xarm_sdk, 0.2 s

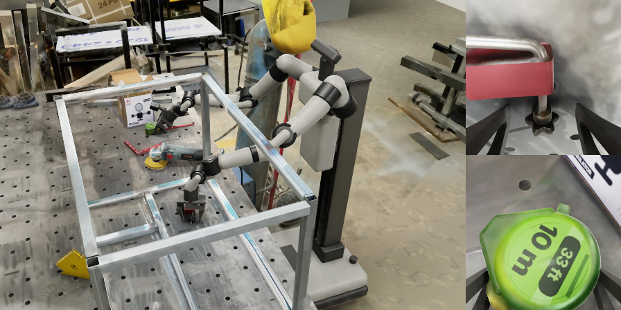R 604 -498 20, 65 -29 -70, -40 -92 1, 83. L 624 200 14, 10 22 -97, -92 39 0, 59. Camera 933 1493 1217, -28 -77 -56, -94 34 0
right.set_servo_cartesian([604.1, -497.7, 20.3, 179.0, -45.3, -22.8])
right.set_gripper_position(789)
left.set_servo_cartesian([623.9, 199.6, 14.3, -179.9, 13.9, -113.1])
left.set_gripper_position(556)

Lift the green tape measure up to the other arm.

right.set_servo_cartesian([604.7, -498.2, 32.4, 178.8, -45.3, -22.9])
right.set_gripper_position(410)
left.set_servo_cartesian([623.4, 198.4, 22.2, -179.8, 13.9, -112.9])
left.set_gripper_position(566)
